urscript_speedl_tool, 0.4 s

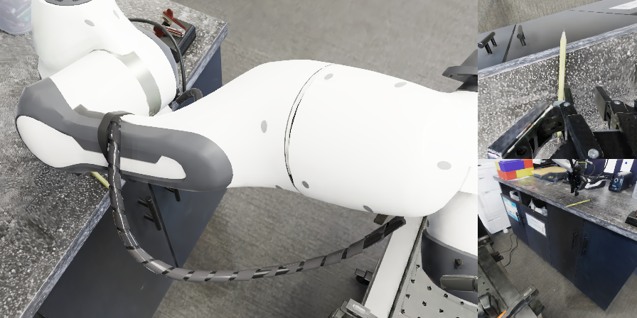R -244 730 398, -19 98 -8, -63 -19 -76, 27. Camera 798, 0 88 48, 100 0 0

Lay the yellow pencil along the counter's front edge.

speedl(in_tool([-0.001, -0.002, 0.000, 0.00, 0.00, -0.01]), a=5)
rq_move(173)
